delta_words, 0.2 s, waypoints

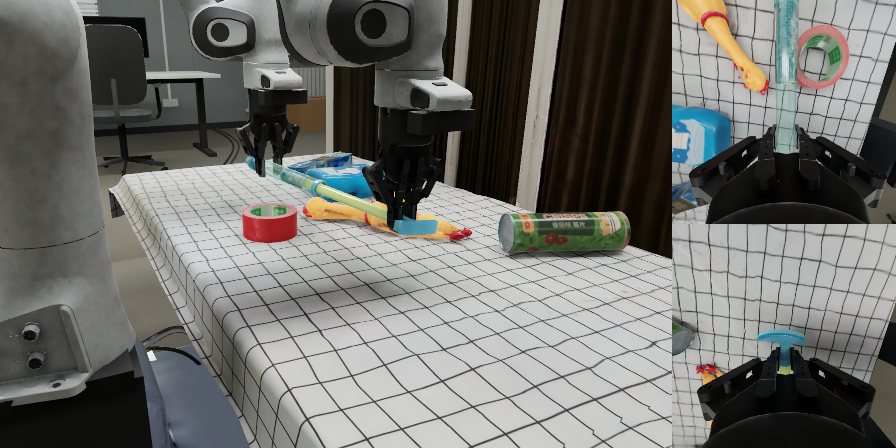R 95 229 720, 0 100 0, -83 0 -56, 15. L -135 232 1061, -1 100 -1, -83 -1 -56, 26. Camera 337, 0 32 95, 100 -1 0

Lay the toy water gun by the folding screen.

R right 5 away 15 ccw 2 close 15 L left 21 up 2 away 24 ccw 2 close 26
